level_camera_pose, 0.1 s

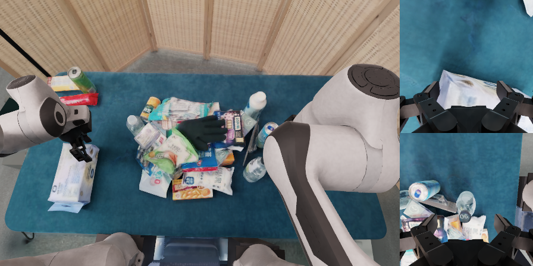R 238 566 163, 1 100 -2, -5 -2 -100, 85. L -411 775 232, 11 96 -26, 32 -29 -90, 85. Camera 862, 0 93 36, 100 0 0
R559641291501600498495498400085 L397694308511596474532471410085

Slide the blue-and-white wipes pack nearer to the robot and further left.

L399678307508597475529474408085
